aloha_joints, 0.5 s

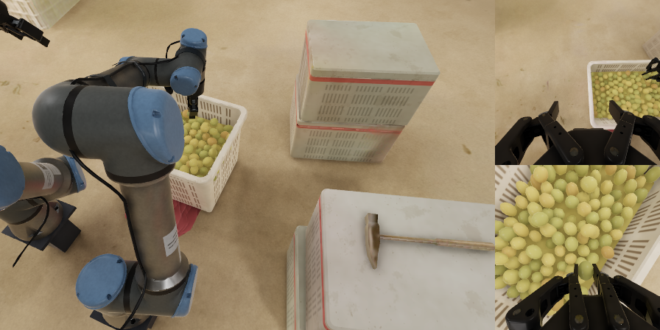R joints -73 -112 -94 -63 100 -105, 575 24 289, -7 17 -98, 71 70 7, 27. L joints -45 -54 -111 -85 71 41, 347 360 577, 46 10 -88, 22 -98 0, 88. Camera 42 -585 1073, 48 32 -82, 56 -83 0
[-0.786, -0.935, -1.931, -1.490, 1.234, 0.721, 1.00, -1.267, -1.956, -1.644, -1.093, 1.752, -1.836, 0.31]

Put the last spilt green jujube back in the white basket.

[-0.786, -0.935, -1.931, -1.490, 1.234, 0.721, 1.00, -1.248, -1.966, -1.648, -1.087, 1.747, -1.817, 0.16]
